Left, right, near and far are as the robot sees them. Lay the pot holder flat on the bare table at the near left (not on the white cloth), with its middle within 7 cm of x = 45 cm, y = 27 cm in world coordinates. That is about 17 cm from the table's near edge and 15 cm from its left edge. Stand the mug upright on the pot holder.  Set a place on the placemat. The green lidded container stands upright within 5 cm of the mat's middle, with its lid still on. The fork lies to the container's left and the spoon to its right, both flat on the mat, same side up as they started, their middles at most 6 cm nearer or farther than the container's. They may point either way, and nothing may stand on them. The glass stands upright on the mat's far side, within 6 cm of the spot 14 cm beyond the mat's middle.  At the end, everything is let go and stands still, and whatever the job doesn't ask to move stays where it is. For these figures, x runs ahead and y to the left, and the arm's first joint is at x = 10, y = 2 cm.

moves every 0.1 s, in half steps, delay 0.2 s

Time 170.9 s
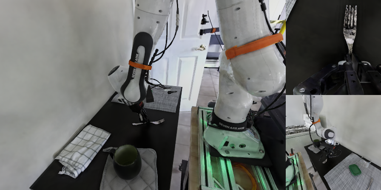C532 R503639393540591503507500400006e535479366

hold
hold
hold
hold
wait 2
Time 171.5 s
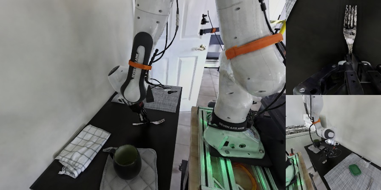C532 R504639393541591503507500400006e535479366

hold
R498472503
R498444508
R489418545500510500494
R482398583501520503494
R480410605501524503494
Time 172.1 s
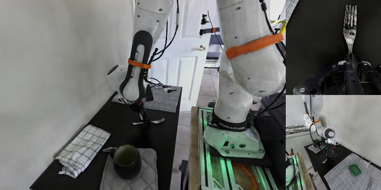C532 R503636394542591502507500400006e536478366

R481430608501524503494
R483454600501522503494
R487474572502516501494
R485490571501516498494
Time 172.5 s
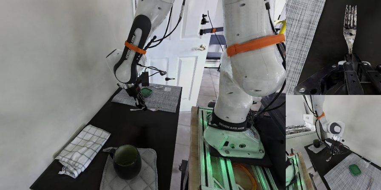C532 R500624408541591498495500400006e542475369

R481502577501516498494
R477508591501518498494
R481512580502514497494
R481520585502514497494
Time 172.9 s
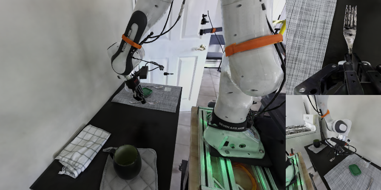C532 R498621417540592494488499401006e542476372

R480528586502516497494
R477532591502518497494
R482528576502514497494
R484538568502512497494
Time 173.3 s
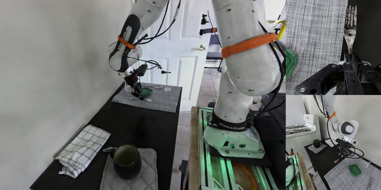C532 R496622428539592491480499402006e537480377

R485542554502512497494
R487544548502510497494
R490534539502508497494
R492532528501506498494
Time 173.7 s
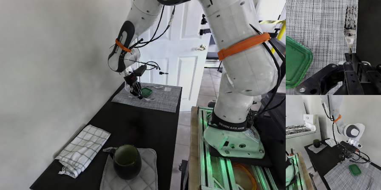C532 R494627438538591487471499404006e531487382

R493530519
R496528514503504499494
R495522511
R495520511
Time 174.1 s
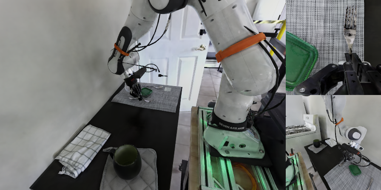C532 R493632441539591486468498405006e528491385

R493520512
R493520512
R493520512
R493520512
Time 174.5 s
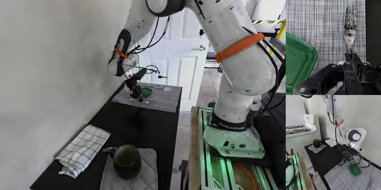C532 R494634441540591485468498405006e527493386

R493518512
R492516514
R492514514
R492510514
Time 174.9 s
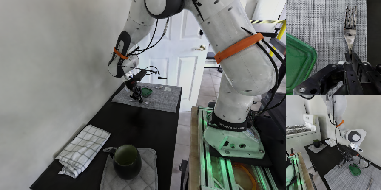C532 R494636441540590485468498405006e526494386

R493508512
R493508512
R491508511505500503520
R494506510503500502520
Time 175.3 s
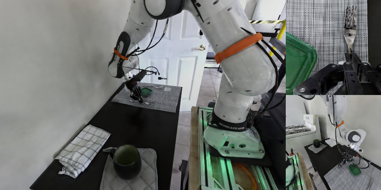C532 R494637441540590485467498405006e526495386

R496504507503500502519
R498502503503500499511
hold
hold
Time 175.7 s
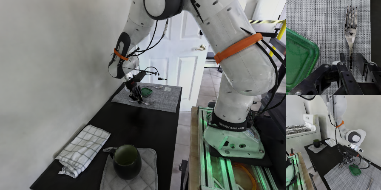C532 R493637443539591486468499405024e525495386

hold
hold
hold
hold
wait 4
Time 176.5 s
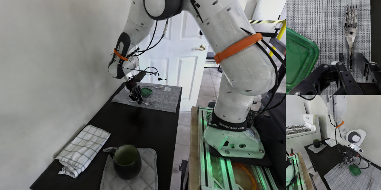C532 R492638443538591486467500405026e525495386

hold
hold
hold
hold
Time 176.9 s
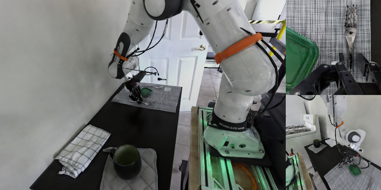C532 R492638443539591487468500405026e525495386

hold
R496476502
R490454505
R491412504500502500526
R493378500497502501526
R500364496497502501540
R507364493499502502539
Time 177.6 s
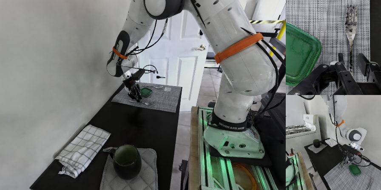C532 R491635444539591488468501405028e525495386

R512392488499500502539
R513422487497500501531
R515456483497500501523
R517480484498500499514
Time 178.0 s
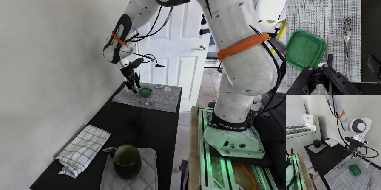C532 R489616445539591488468501405065e532487383

R517490484498500499506
R517494484
R516492486
R515492488
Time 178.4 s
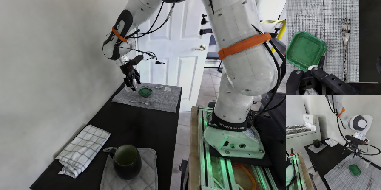C532 R489613445539591488468501405083e534485382

R512490488
R508490491
R504492493
R502494497
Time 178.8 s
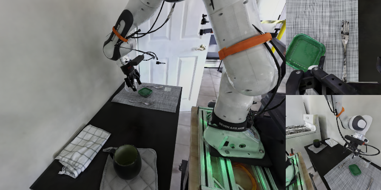C532 R491612444539591487467501405083e534484382

hold
hold
hold
R499504502
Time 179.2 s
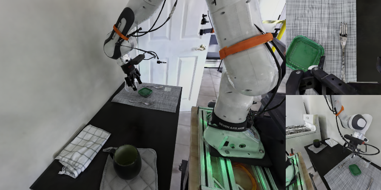C532 R491611443539591487467500405083e535483381

R499504502
R499504502
R499504502
R499504502
R499504502
R499504502
R499504502
R498504503
R498502503
R498502503
R498500503
R498500503
R496500502
R496500502
R496500502
R496500502
R496500502
R498500503
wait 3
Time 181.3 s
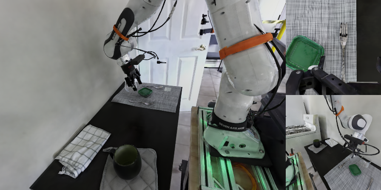C532 R491611443539591487468500405083e535483381

hold
hold
hold
hold
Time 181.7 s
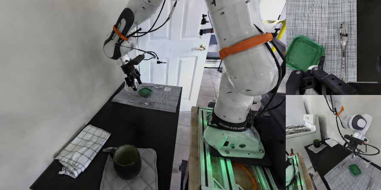C532 R491612443539591487468500405083e535483381

done
